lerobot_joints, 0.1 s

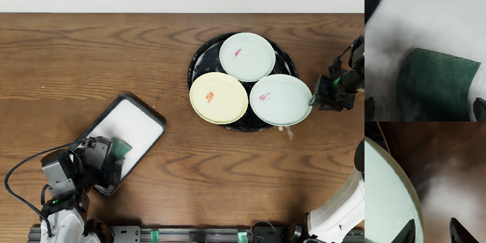R joints -20 120 92 -65 -7 3, 374 -355 63, -1 13 -99, -36 -93 -11, 31. L joints 21 54 8 -8 28 33, 222 252 39, 66 -25 -71, -35 -94 0, 85. Camera 64 36 789, 33 1 -94, 1 -100 -1
{"right_j1.pos": -19.5, "right_j2.pos": 120.1, "right_j3.pos": 92.1, "right_j4.pos": -64.6, "right_j5.pos": -6.9, "right_j6.pos": 3.1, "right_grip.pos": 33, "left_j1.pos": 21.3, "left_j2.pos": 53.6, "left_j3.pos": 7.6, "left_j4.pos": -7.8, "left_j5.pos": 28.4, "left_j6.pos": 32.6, "left_grip.pos": 92}

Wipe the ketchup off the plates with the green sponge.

{"right_j1.pos": -18.5, "right_j2.pos": 120.1, "right_j3.pos": 90.6, "right_j4.pos": -64.1, "right_j5.pos": -6.9, "right_j6.pos": 3.1, "right_grip.pos": 33, "left_j1.pos": 20.5, "left_j2.pos": 53.7, "left_j3.pos": 5.7, "left_j4.pos": -7.0, "left_j5.pos": 26.6, "left_j6.pos": 31.7, "left_grip.pos": 91}
